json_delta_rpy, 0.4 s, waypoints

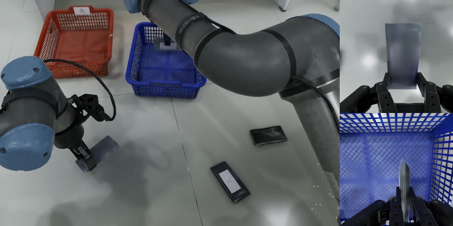R 812 -15 78, 0 0 -100, 100 -7 0, 14. L 305 206 80, -6 -12 -99, -71 -70 12, 49. Camera 0 -3 703, 60 -2 -80, -1 -100 2

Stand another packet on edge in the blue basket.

{"right": {"position": {"x": 0.0, "y": 0.0, "z": -20.4}, "rotation": {"roll": -0.1, "pitch": 0.1, "yaw": 0.0}, "grip": 0.00}, "left": {"position": {"x": 19.1, "y": -9.8, "z": 18.3}, "rotation": {"roll": -4.2, "pitch": 2.4, "yaw": 4.6}, "grip": 0.11}}
